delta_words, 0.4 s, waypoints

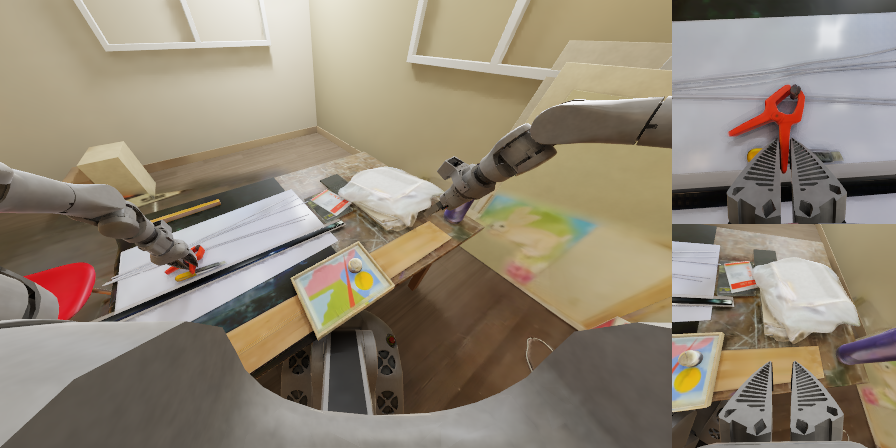R 355 477 537, -9 90 43, 88 -14 46, 35. L -582 673 432, -6 98 20, 87 -4 48, 17. Base. Head 0 45. Camera 708, 0 71 70, 100 0 0

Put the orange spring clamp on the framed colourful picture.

R right 0 tipaway 0 open 1 L up 14 near 6 tipnear 1 close 17 B500500500 E500499
